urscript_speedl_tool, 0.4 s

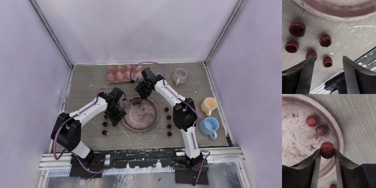R 17 908 517, -46 87 19, 46 5 88, 28. L -169 918 341, 16 99 -1, 65 -12 -75, 56. Camera 1002, 0 86 50, 100 0 0

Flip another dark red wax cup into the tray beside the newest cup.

speedl(in_tool([0.004, 0.008, 0.029, -0.04, -0.22, -0.24]), a=5) # right
rq_move(190) # right
speedl(in_tool([-0.008, 0.002, 0.029, 0.07, 0.03, 0.28]), a=5) # left
rq_move(96) # left
